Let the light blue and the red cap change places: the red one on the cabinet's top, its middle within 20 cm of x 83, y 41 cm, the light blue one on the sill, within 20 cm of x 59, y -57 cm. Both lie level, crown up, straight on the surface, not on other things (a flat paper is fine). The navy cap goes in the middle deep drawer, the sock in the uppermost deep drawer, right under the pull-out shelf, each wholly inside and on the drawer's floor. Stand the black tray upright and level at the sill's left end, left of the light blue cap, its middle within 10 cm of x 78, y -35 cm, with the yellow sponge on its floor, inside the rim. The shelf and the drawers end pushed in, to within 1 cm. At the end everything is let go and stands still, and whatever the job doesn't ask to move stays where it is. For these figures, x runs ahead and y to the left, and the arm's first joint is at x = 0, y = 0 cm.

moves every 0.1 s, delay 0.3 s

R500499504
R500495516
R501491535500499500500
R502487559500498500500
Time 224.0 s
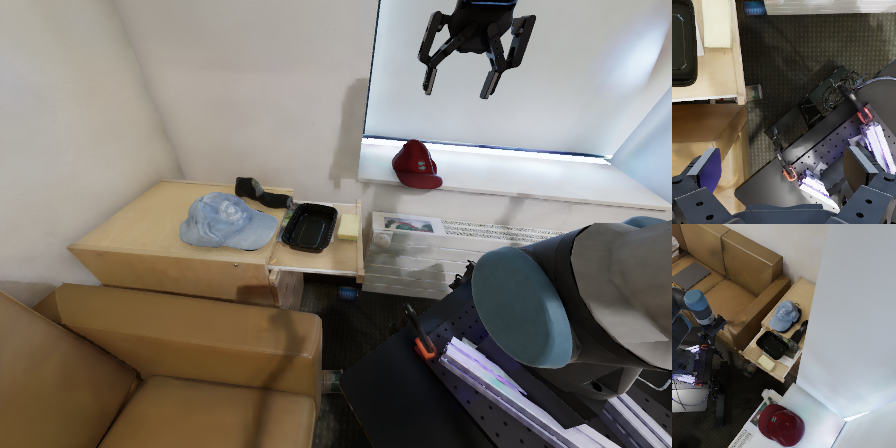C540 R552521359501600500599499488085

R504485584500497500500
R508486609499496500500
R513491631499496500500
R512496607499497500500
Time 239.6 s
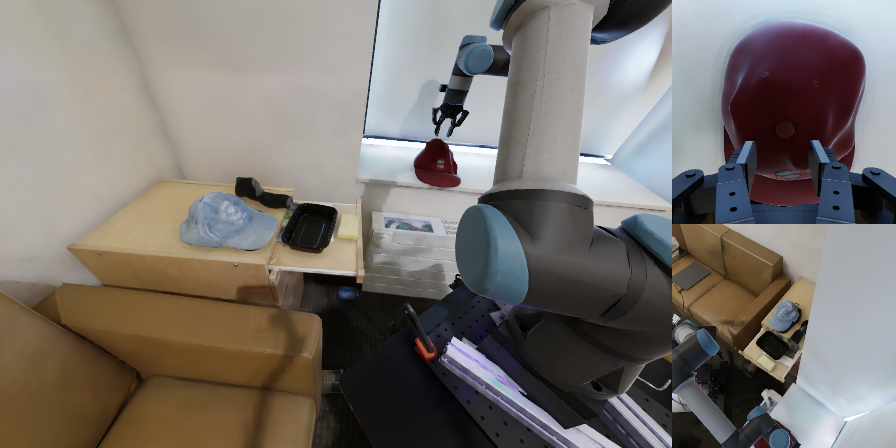C540 R612578490500600499599500490038

R474449436501496500523
R474449436501496500520
R480461451501497500514
R486472466501497500510
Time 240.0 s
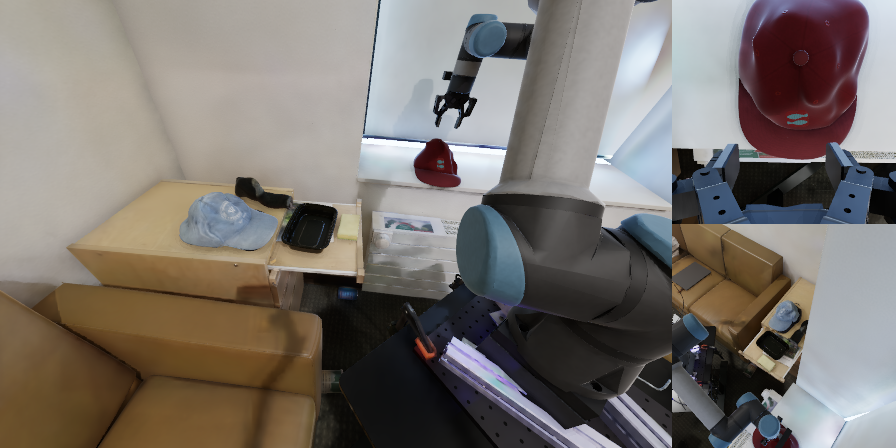C540 R606564474500600499600500493064

R491483480
R495490490
R497493495
R498495497
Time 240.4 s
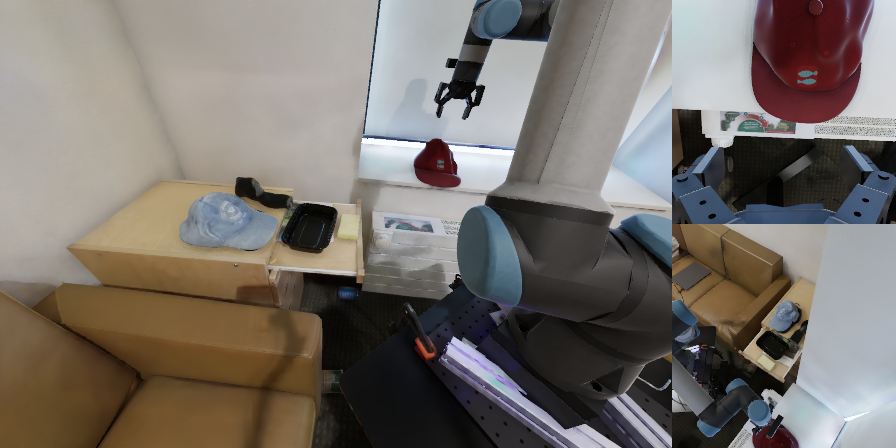C540 R601555462500600499600500496080

R498496498
R499497499
hold
hold
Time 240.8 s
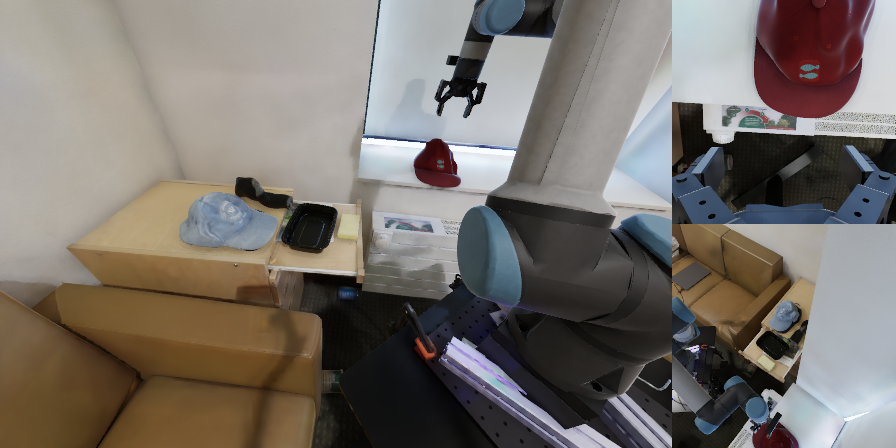C540 R601554460500600500600500497081

hold
hold
hold
R492507500
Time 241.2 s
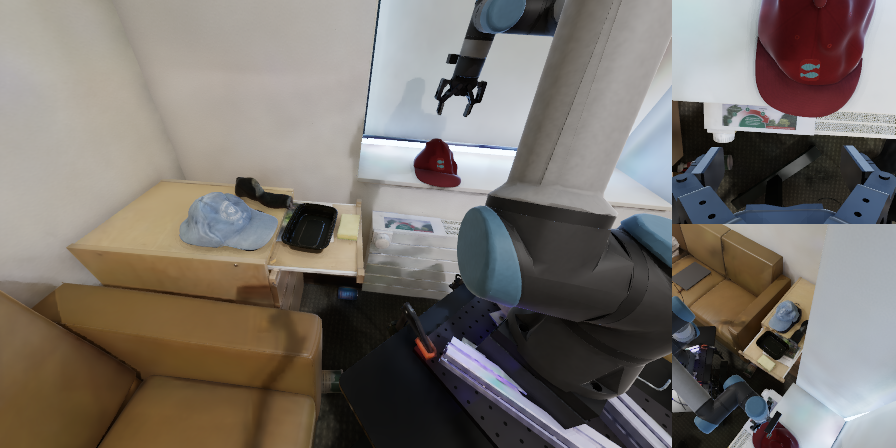C540 R600553460500600500600500497081

R470522497500502500500
R437545490
R399572478499504500500
R411565479499504500500
R387581463499504500500
R415563468499503500500
R393578448500504500500
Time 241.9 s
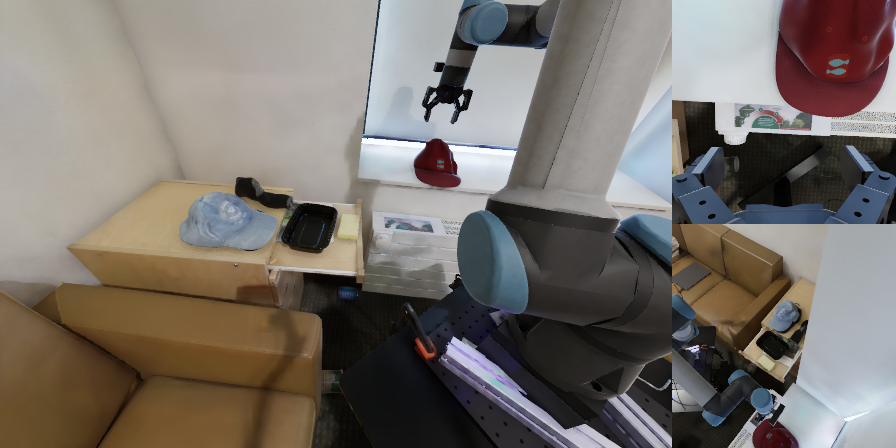C540 R588561458500600500600500495081

R418561457500503500500
R398575434500505500500
R423558446500504500500
R409570422499505500500
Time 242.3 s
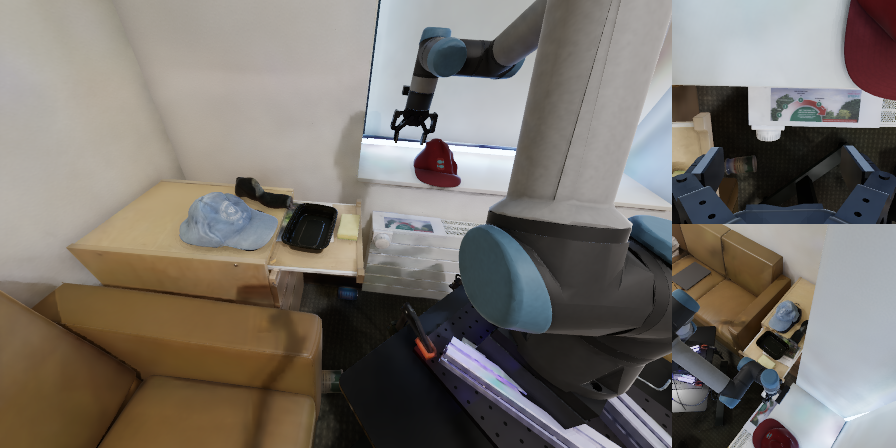C540 R564577449500600500600500492081

R432553438499503500500
R424561418499504500500
R425562407500504500500
R441550423500503500500
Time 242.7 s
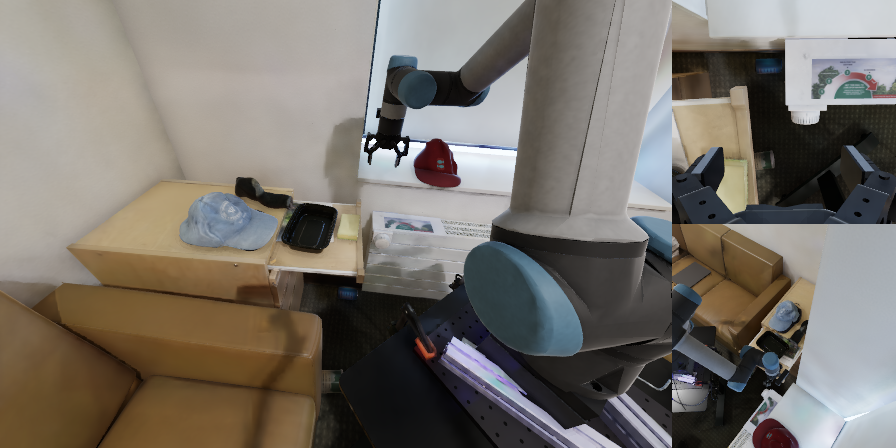C540 R545591437500600500599500489081

R448545423500503500500
R462535438
R475525456
R485516472
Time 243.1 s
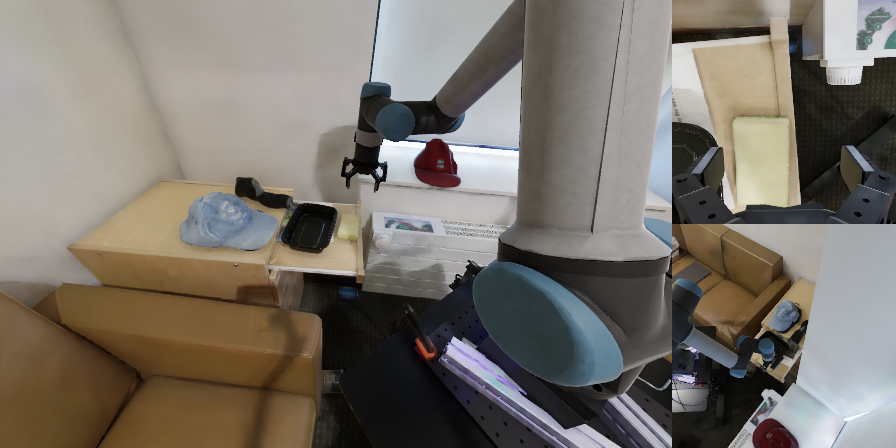C540 R525606415500600500599500486081

R493510484
R497506492
R499505496
R500504497
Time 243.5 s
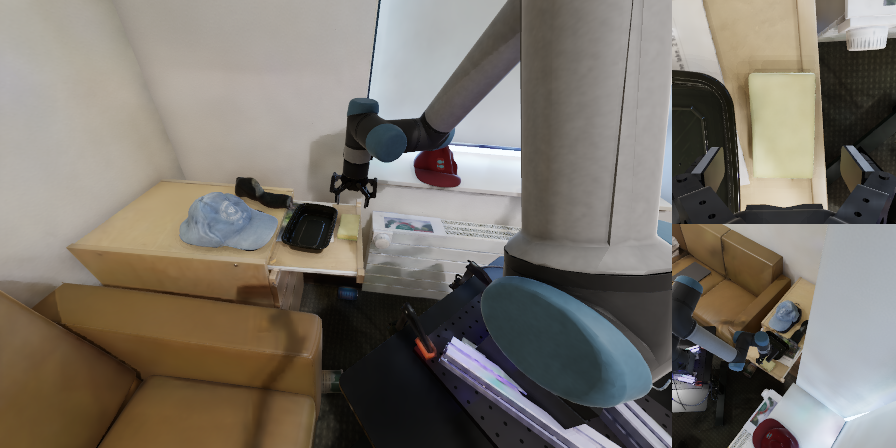C540 R518611404500600500599501485081

R500504498
R500503499
hold
hold
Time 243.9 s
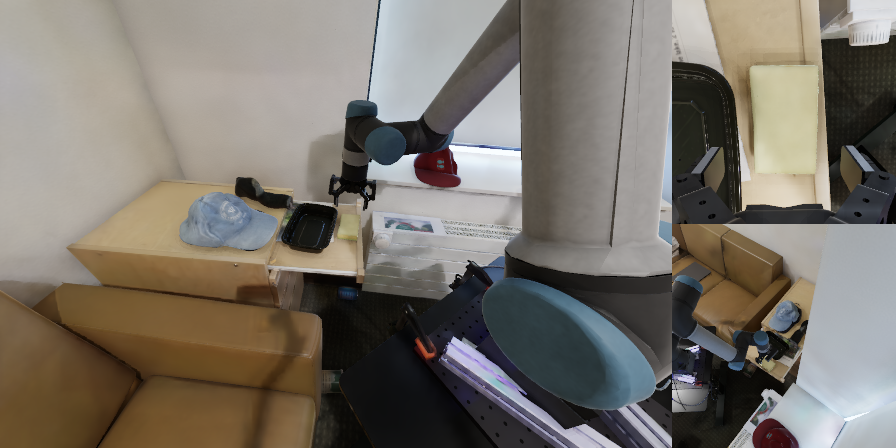C540 R517612402500600500599500485081

hold
hold
hold
hold
